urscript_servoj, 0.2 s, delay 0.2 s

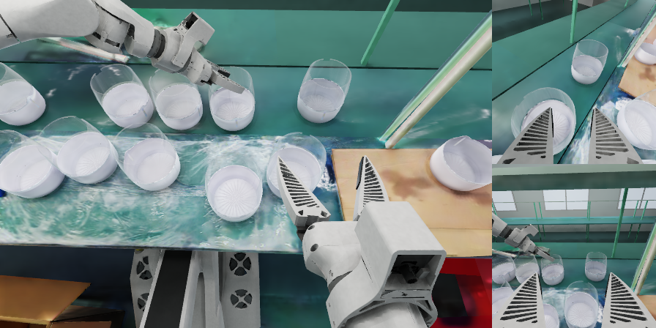R joints -122 -8 139 -167 139 -69 -2, 122 -343 413, 94 -2 -35, -2 -100 -2, 119. L joints -31 14 104 -70 -104 40 -8, 492 -200 229, 29 -63 -72, -86 -51 10, 71. Base. Camera -47 -223 747, 46 -1 -89, -3 -100 -1
servoj([-2.1241, -0.1342, 2.4198, -2.9109, 2.4286, -1.2000, -0.0271]) # right
rq_move(3) # right
servoj([-0.5399, 0.2461, 1.8127, -1.2200, -1.8092, 0.7047, -0.1428]) # left
rq_move(104) # left
set_base([0.000, 0.000, 0.0000])

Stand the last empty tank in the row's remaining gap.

servoj([-0.5367, 0.2222, 1.8155, -1.1929, -1.7933, 0.7052, -0.1703]) # left
rq_move(103) # left
